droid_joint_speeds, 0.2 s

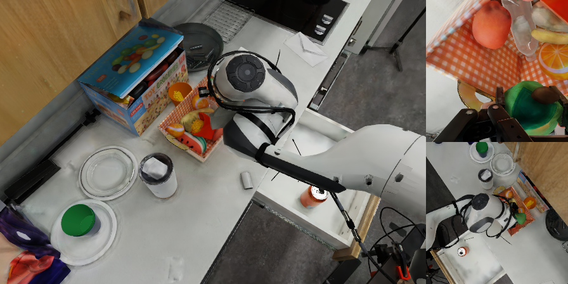R joints 5 51 -3 -59 -20 137 44, 889 6 332, 47 -25 -85, 48 88 1, 48. Camera 514 348 1004, 34 -29 -89, -64 -77 0

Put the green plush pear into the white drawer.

[-0.32, -0.72, 0.10, -1.12, 0.19, 0.24, -0.49, 0.91]
